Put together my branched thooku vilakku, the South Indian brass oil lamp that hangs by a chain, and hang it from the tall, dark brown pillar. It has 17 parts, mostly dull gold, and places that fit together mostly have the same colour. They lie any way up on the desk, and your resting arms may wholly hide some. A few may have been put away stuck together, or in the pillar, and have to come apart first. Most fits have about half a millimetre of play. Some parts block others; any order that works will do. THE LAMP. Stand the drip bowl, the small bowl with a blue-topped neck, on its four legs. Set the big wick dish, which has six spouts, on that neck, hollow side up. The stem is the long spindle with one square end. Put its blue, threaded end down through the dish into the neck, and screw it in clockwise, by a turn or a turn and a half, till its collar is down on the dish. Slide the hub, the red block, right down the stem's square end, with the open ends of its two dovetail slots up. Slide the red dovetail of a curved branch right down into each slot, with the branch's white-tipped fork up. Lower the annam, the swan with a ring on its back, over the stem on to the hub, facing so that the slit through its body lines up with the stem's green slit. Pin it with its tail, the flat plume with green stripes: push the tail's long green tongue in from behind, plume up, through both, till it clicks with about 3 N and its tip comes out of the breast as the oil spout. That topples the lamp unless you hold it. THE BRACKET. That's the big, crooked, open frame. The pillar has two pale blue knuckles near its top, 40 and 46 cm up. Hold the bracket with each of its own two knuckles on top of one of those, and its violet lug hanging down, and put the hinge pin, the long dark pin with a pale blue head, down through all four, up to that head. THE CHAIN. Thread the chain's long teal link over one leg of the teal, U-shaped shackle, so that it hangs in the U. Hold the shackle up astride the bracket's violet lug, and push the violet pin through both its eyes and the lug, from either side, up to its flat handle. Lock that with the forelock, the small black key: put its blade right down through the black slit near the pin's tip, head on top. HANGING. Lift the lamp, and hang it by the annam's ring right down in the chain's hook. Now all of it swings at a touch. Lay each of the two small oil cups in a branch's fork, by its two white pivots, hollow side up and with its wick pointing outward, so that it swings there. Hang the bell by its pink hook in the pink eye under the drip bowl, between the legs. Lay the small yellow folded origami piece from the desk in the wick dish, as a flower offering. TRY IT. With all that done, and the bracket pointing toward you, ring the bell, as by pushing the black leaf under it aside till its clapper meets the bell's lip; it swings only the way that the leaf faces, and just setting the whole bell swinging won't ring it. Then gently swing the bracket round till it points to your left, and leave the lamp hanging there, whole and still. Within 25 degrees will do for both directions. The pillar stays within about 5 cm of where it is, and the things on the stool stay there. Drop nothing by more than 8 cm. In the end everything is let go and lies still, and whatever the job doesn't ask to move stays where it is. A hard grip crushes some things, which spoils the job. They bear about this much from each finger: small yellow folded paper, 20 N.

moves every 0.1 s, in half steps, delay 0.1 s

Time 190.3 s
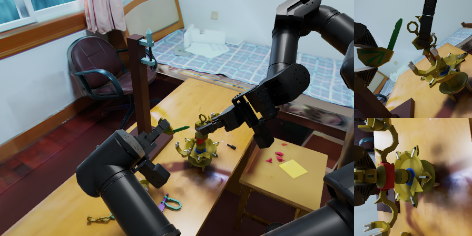C537 R520646425445570545436500423024e598562462 L490633418540518590435575513035e511613302

L510506555525520522490
L511510552524518520490
L509508553525518522490
L508508551525518522490
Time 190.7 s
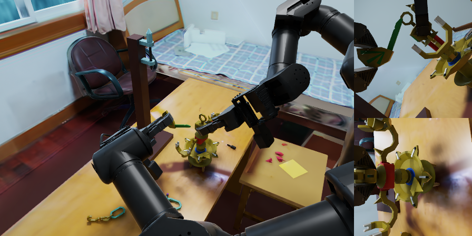C537 R520646425445570545436500423024e598562462 L492634430552508585427556539035e512614314

L508508551524518520490
L506508548523516519490
L501506532514510512490
L504504521507506507490
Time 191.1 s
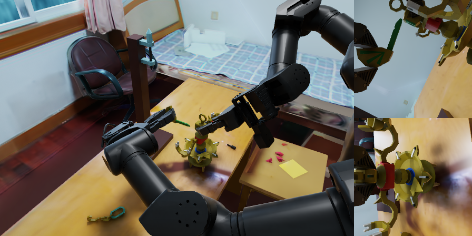C537 R520646425445570545436500423024e598562462 L494636439560502580426541554035e513615325

L510500520506504506490
L517500520505504504490
L513502513505504504490
L509502511505502504490
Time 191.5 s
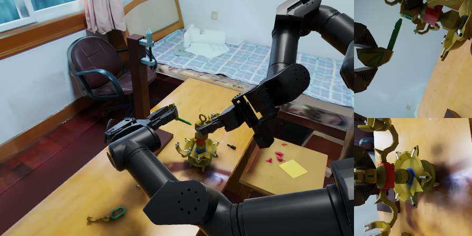C537 R520646425445570545436500423024e598562462 L496635442562501579427537557035e514615329

L509504511
L509504511502502503490
L512502512505504504490
L508500509
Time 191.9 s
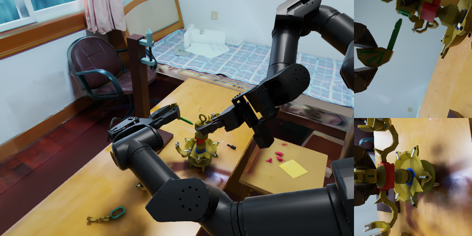C537 R520646425445570545436500423024e598562462 L499636444563500578427534559035e515615330

L502500503e498490504
Le496490500
L497504499
hold
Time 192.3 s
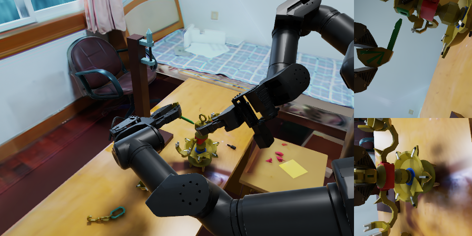C537 R520646425445570545436500423024e598562462 L499636445563500578427534559035e515614331

hold
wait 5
L506502494
L511502491
L512506488498500497490
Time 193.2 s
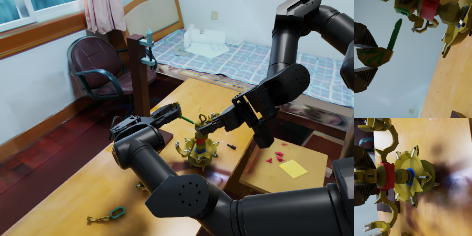C537 R520646425445570545436500423024e598562462 L499636444563501578426533559035e515615329

L509504492
L507502493
L506500494
L506502494
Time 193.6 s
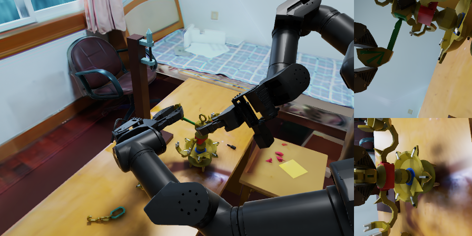C537 R520646425445570545436500423024e598562462 L501636443563500578427534559035e514616326

L507502493
L507502493
L504500495
hold
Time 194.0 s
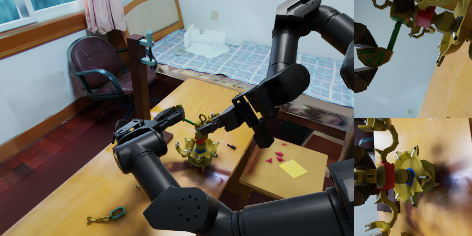C537 R520646425445570545436500423024e598562462 L502637442563500578427534559035e514617324

hold
hold
L507500493
L514500489
L518502487
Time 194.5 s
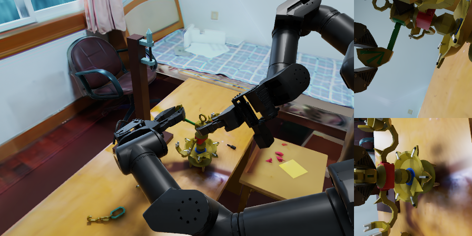C537 R520646425445570545436500423024e598562462 L503637441562500578427535558035e514618322

L518500487
L518500487
L518500487
L518500487
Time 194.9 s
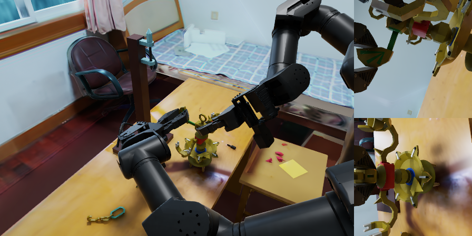C537 R520646425445570545436500423024e598562462 L506637438563500578427535559035e514619317

L516500488
L516500488
L518500487
L518500487
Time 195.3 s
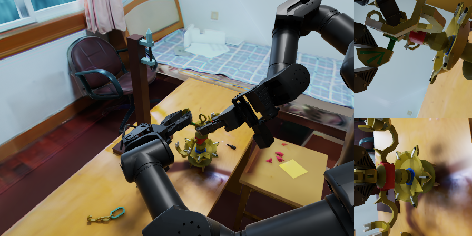C537 R520646425445570545437500423024e598562462 L509637436562501579426534558035e514621313

L520500487
R500500504 L523502488
R500500507 L528502488499506498490
R500500507 L528504488499506498490
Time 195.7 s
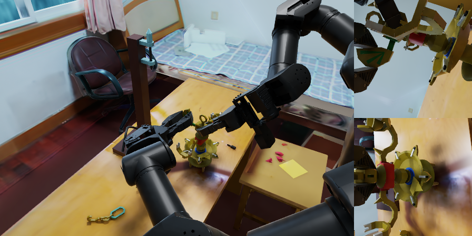C537 R520646425445570545437500423024e597562462 L511637434562501578426534558035e514621310

L514500492
L509500495
L503500498
hold
